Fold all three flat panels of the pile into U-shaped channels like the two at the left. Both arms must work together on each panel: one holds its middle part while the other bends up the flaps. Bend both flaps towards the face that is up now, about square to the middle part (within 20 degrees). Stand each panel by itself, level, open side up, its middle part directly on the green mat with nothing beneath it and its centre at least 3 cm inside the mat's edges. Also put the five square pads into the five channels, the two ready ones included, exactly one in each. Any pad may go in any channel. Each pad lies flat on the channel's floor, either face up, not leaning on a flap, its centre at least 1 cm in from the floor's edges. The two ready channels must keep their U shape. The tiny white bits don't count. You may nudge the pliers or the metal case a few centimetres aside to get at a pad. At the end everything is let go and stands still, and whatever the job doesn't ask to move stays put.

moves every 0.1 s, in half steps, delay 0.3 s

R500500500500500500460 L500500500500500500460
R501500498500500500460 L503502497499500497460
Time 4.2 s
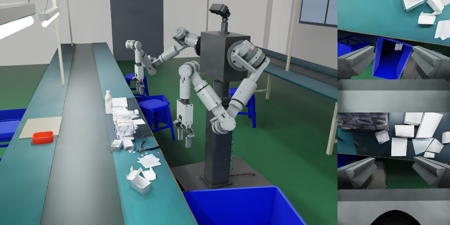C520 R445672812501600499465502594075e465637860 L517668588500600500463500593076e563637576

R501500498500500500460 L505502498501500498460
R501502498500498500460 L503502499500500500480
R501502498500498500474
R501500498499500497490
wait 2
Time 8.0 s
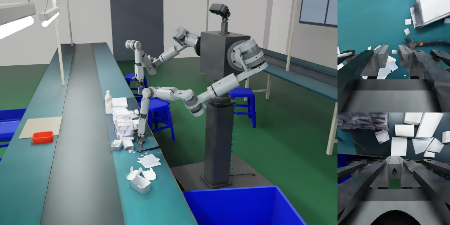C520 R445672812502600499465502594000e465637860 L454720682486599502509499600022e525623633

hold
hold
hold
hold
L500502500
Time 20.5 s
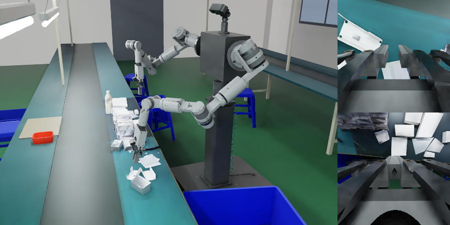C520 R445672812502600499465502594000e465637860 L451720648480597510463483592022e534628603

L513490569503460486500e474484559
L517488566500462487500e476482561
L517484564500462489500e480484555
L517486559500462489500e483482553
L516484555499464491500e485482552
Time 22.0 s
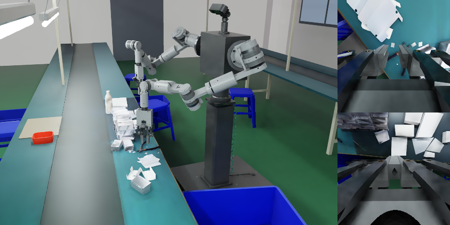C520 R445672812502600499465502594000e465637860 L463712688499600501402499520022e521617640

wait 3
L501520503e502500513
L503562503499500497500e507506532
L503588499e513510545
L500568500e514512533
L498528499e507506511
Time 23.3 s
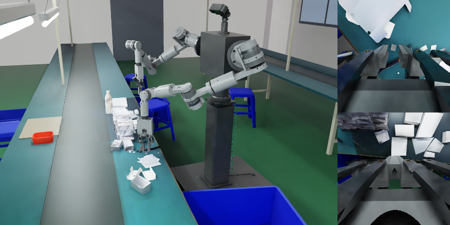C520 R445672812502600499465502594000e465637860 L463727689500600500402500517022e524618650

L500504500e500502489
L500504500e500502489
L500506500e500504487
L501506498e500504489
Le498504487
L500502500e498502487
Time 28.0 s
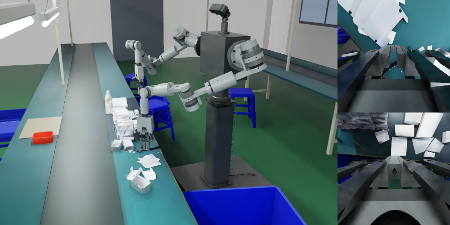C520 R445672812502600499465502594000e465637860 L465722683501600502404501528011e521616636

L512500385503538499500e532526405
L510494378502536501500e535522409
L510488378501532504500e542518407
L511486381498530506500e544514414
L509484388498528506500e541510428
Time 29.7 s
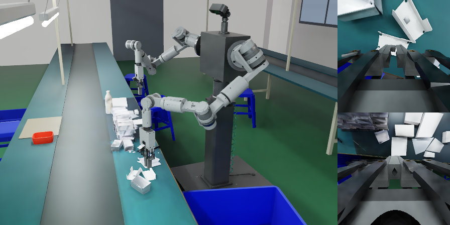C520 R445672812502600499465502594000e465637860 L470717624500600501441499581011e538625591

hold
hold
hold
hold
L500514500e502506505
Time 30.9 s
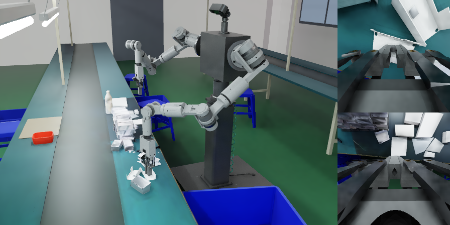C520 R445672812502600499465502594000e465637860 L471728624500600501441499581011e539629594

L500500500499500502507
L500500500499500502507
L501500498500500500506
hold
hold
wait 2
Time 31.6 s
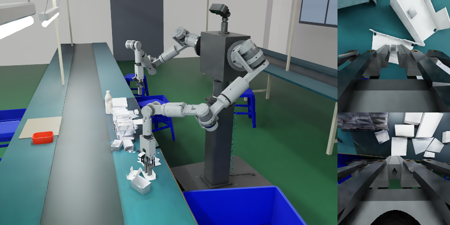C520 R445672812502600499465502594000e465637860 L471728625499600501441499581017e539629594

hold
hold
L500466500
L500432500
L498450499500500500482
L498478499500500500482
L500492500500500500492
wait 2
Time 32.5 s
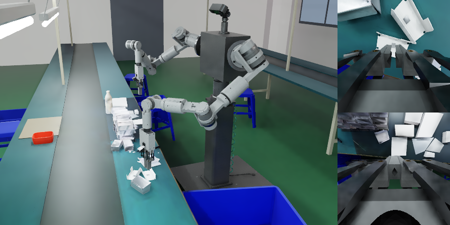C520 R445672812502600499465502594000e465637860 L470719624499600501441499581004e538626591

hold
L499490502e498496499
L500470500e495492496
L498466499e496492494
L498484499e498496499
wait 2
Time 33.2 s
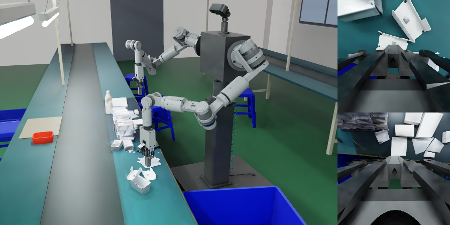C520 R445672812502600499465502594000e465637860 L471715624499600501441499581000e538625590

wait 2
L497510520e492502516
L486530569501504498500e473506556
L476550625503510497500e454508603
L472554660503512499500e450506633
L474546661500512500500e456498639
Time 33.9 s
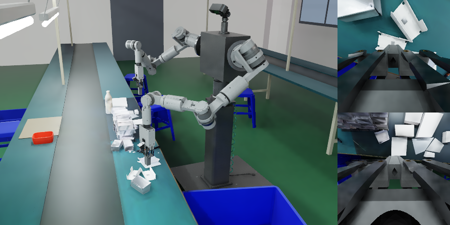C520 R445672812502600499465502594000e465637860 L470715628500600501441499581000e536625594

L480532637499512502500e470492623
L486514584499508504500e485494577
L495504532e495496530
L498500506
hold
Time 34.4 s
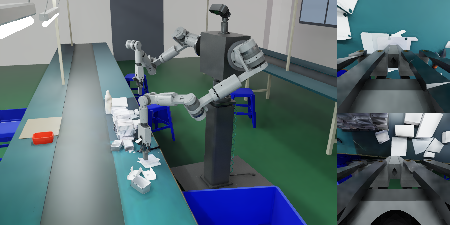C520 R445672812502600499465502594000e465637860 L464727665500600502450499586000e527625623

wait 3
L501502498
L501504498
L499504497
L499504496
L499504497
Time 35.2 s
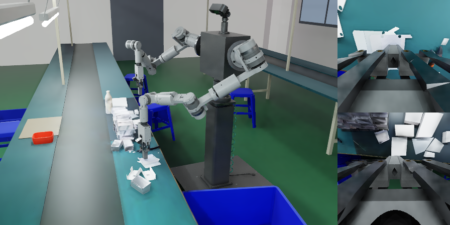C520 R445672812502600499465502594000e465637860 L463727667499600501450499587000e526625626

hold
L501502498
L501504498
L500504500
L500504500
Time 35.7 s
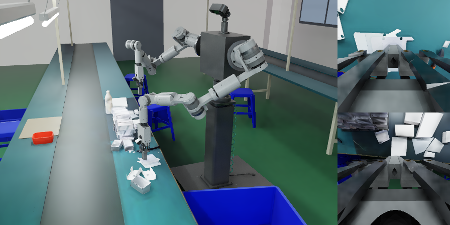C520 R445672812502600499465502594000e465637860 L463728666499600501450499587000e526625626

L500504500
L500504500
hold
hold
hold
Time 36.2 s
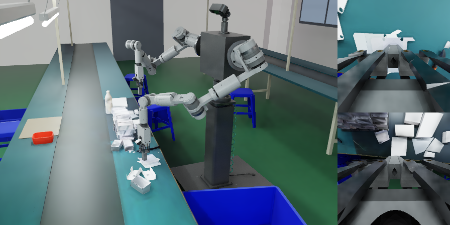C520 R445672812502600499465502594000e465637860 L463729665499600501450499587000e526625626

hold
L500502500
L500504500
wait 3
L500498500
L502496501
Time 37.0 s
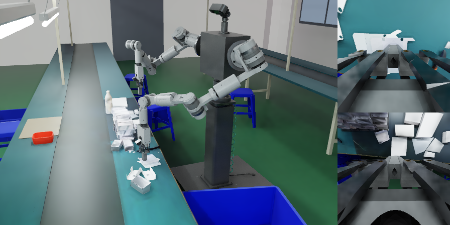C520 R445672812502600499465502594000e465637860 L463729665499600501450499587000e526625627

hold
L500502500
L498502499
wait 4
L503502503498494499500
L505500508498490499500
L505500510500492500500
L505500508500494500500
L505500508500494500500
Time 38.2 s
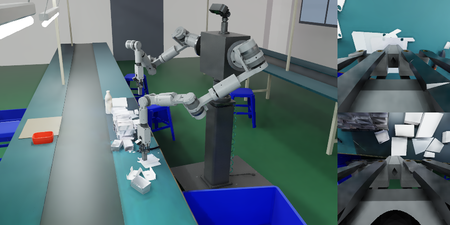C520 R445672812502600499465502594000e465637860 L463729666499600500448499585000e526625627

L505502508502494501500
L504500508500494500500
L504500506501494498500
L504500508
L502500505500496500500
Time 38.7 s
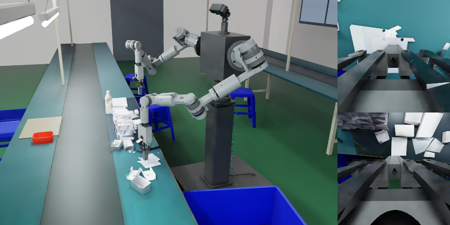C520 R445672812502600499465502594000e465637860 L464729667499600500442499582000e527626627

L503500503
L503500503500498500500
L502502505500496500500
L502502505e495492496
L504500506500496500500e494492494
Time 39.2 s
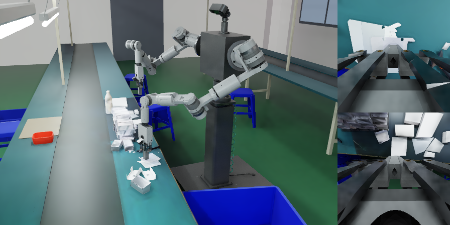C520 R445672812502600499465502594000e465637860 L464729668499600500439499580000e527626628

L503500503
L503500503500496500500
L502500505
L502500505500498500500
L502500505500496500500
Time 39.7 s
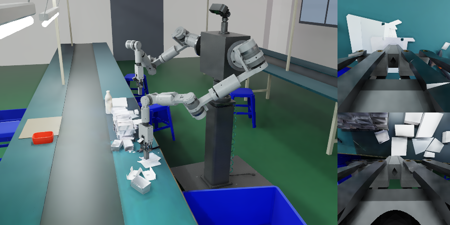C520 R445672812502600499465502594000e465637860 L465729669499600500436499577000e526625628

L503500503
hold
hold
hold
hold
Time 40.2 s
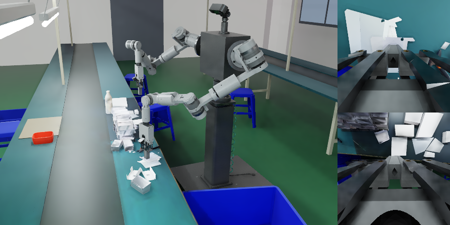C520 R445672812502600499465502594000e465637860 L466729671499600500434499576000e526626628

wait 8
L500502500
L500504500
L500504500
hold
hold
hold
hold
hold
R499506491e500504494
R497524463497504501500e505512481
R495546426496508501500e510522461
R498566395496510501500e515532440
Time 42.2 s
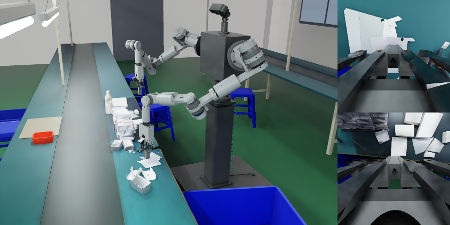C520 R445673812502600499465502594000e465638859 L466729671499600500434499575000e527626628

R502584367494512504500e523538423
R507596345495512507500e530540411
R516604327494510511500e537538398
R525606313494504517500e547536394
R539598306494500523500e554530388
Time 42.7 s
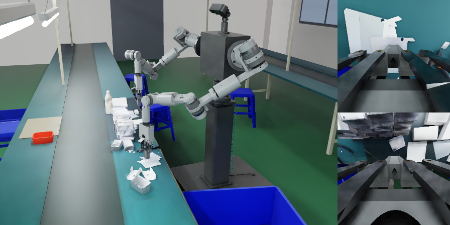C520 R444690785499600494474505596000e470645845 L466729671499600500434499576000e527626628

R548584298489494530500e560522388
R560564294485486535500e565516392
R572542294482482538500e568508395
R582516298477476539500e569500404
R592492306474470535500e567494414
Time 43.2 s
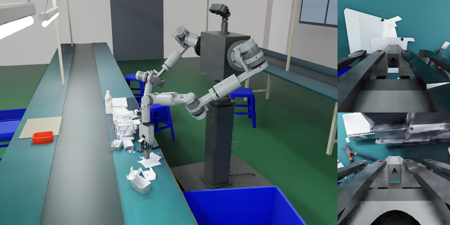C520 R453715734478597486474508596000e483653817 L466729671499600500434499576000e527626628

R600476324473470533500e563490425
R600466347475472529500e555488437
R592462376478474524500e546488449
R573466411485478518500e534490464
R544480450492486510500e520494480
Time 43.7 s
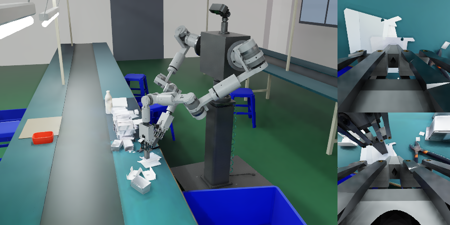C520 R476716683455579458450516585000e500652794 L466729671499600500434499576000e527626628

R516492480497496503500e509498493
R501498496
hold
hold
hold
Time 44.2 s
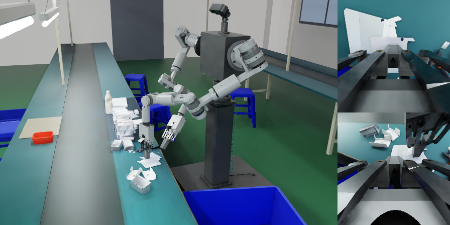C520 R489711667453569445437518576000e507651787 L466729671499600500435499576000e527626628

R498518499e508504503
R497558497e526510505
R500588500e538512505
R507574505e532510505
R505532504e514504503
R503504499
hold
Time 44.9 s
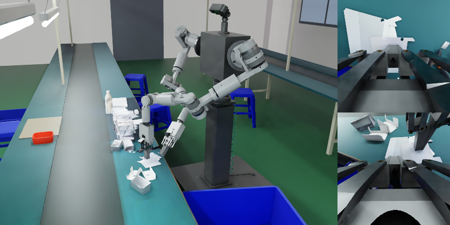C520 R488723667453569445438518576000e512652787 L466729671499600500435499576000e527626628

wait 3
R497502501
R497502503
R497502501
R497502501
R495502502
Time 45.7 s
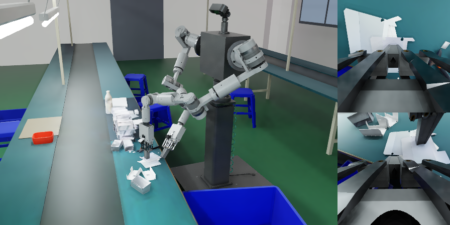C520 R489726667453569445437518576000e513653788 L466729671499600500435499576000e527626628

R495502502
hold
R497502501
R495502502
R495502502
R497504503
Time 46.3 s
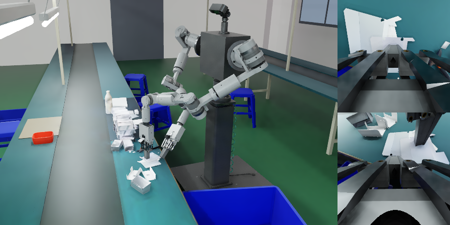C520 R488726667453569445437518576000e513653788 L466729671499600500435499576000e527626628

R497504501
hold
R500502500e509504505
R500502500e509504503
R501504503
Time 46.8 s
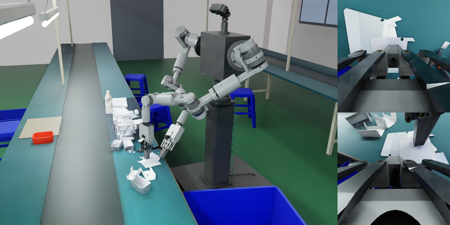C520 R487726667453568445437518576000e512653789 L466729671499600500435499576000e527626628

R500504500
hold
R500504500
R500504500
R500504500
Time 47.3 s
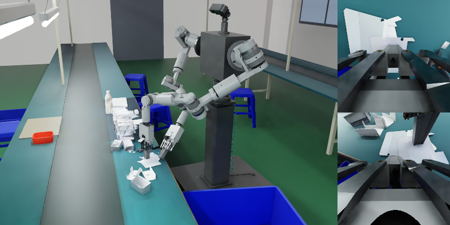C520 R486727668453569445437518576000e513653789 L466729671499600500435499576000e527626628

hold
R500504500
R500504500
R500500500
hold
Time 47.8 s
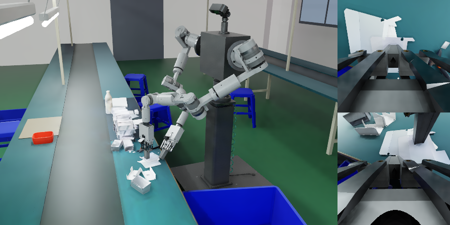C520 R486728667453569445437518576000e513653789 L466729671499600500435499576000e527626628

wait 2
R496498505
R492496510
R490498509
R492498510
R492498510
R493500508
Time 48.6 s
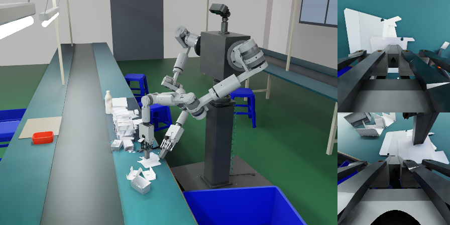C520 R486727668453568444437519576000e513654790 L466729671499600500434499575000e527626628

R494502506
R494498506
R494494506
R494492506
R494492506
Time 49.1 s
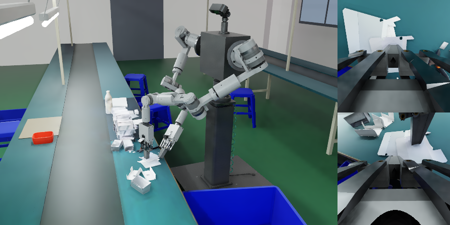C520 R485727670453569444437519575000e511655792 L465729671499600501434499575000e527626628

R494492504
R494492504
R494492504
R494492506
R496494505
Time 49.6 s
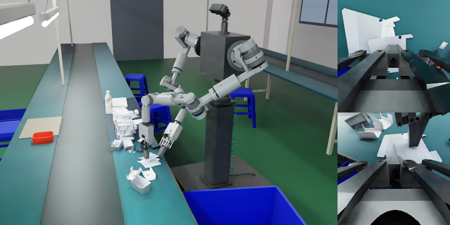C520 R485725671454569444437519575000e510655793 L465729671499600501434498575000e527626628

hold
hold
hold
L503504499
L501504498
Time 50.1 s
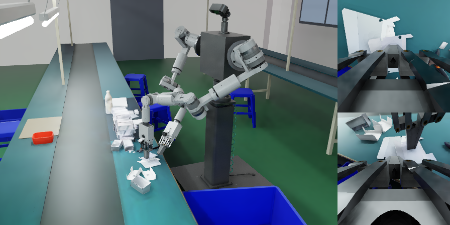C520 R484723671453568444437519575000e509655794 L465729671498600501434498575000e527626628

hold
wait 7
R501502496512492502500
R505504493523482506500
R505502491523480506500
R506500489524482504500
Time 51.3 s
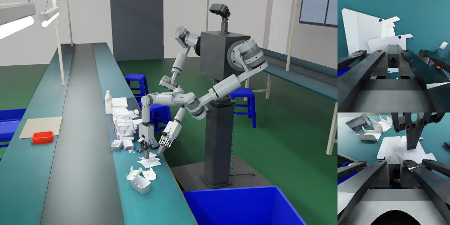C520 R484724671454569445436517575000e509655793 L465729671499600501434499575000e526626628

R505506491512490502500
R504514495
R496512505
R490502509
R488496509
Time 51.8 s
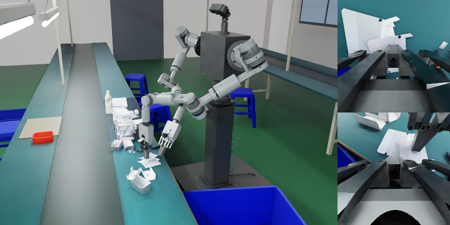C520 R485725670458576451425501567000e506650786 L465729671499600501434499575000e526626628

R490492509
R490492509
R491492507
R490490509
R491488507
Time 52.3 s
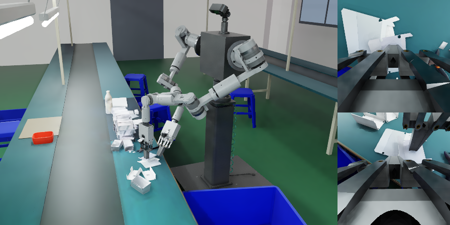C520 R483725672458576451425502566000e504651789 L465729671499600501434498575000e526626628

R494494504
R500496500
R509498493
R514498486
R520486492
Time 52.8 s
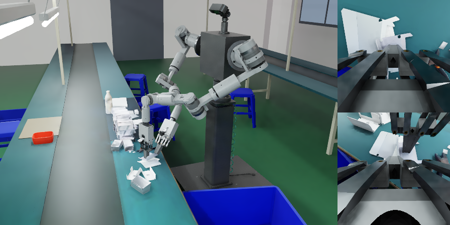C520 R480723674457576452426501567000e502651790 L465729671499600501434498575000e526626628

R524476498
R524464511
R526452522
R519470511
R503496503
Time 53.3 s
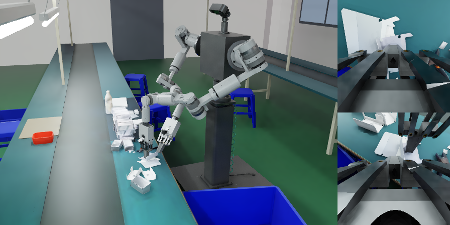C520 R484720674457577452425501567000e503651789 L465729671499600501434498575000e526626628

hold
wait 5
R500488500e492494493
R500468500e475484487
R498466499e471482485
R498484499e486490491
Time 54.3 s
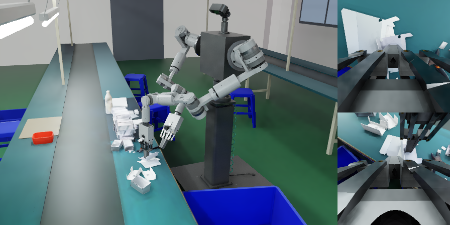C520 R487714676458576452426501567000e503652791 L465729671499600501434498575000e526626628

hold
hold
hold
hold
hold
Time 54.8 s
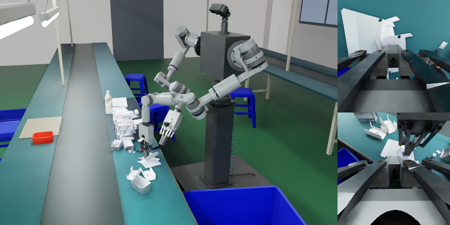C520 R487709676457576451425501567000e498650791 L465729671499600501434498575000e526626628

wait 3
R468524512503498499500e486506521
R394574545503496499500e457522572
R338602582500496500500e441530615
R363580580e453522600
R438534541e481508546
R492504505 L503502499
hold
hold
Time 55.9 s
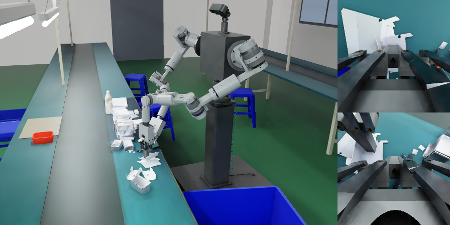C520 R460727690459577451424500565000e489654807 L465729671499600501434498575000e526626628

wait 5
R500502500
R501504498
R503504497
R503502497
R501502496
R501504498
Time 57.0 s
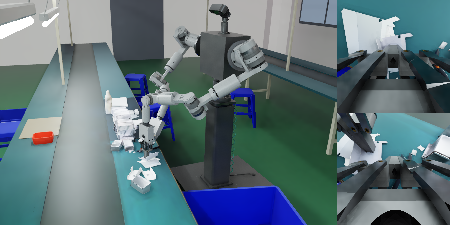C520 R459727689459577451424500565000e489654808 L465729671498600501435498576000e526626628

hold
R500502500
R500504500
hold
R502504501
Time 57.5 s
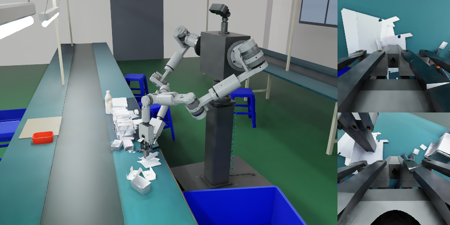C520 R460728689459577451424501565000e490654807 L465729671498600501435498576000e526626628

R502504501
R500504500
hold
hold
hold
hold
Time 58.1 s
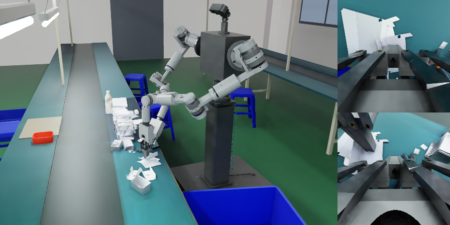C520 R460728689459577451424501564000e490654807 L465729671498600501435498576000e526626628

hold
hold
hold
hold
hold
R500502500
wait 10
R505498498
R508496495
R506498494
R506500496
R506498494
R506498496
R508498496
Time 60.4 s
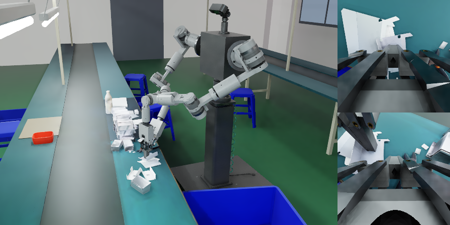C520 R461728688459577451424500565000e491654806 L465729671498600501435498576000e526626628

R507496492
R507494492
R506490494
R506488494
R506490494
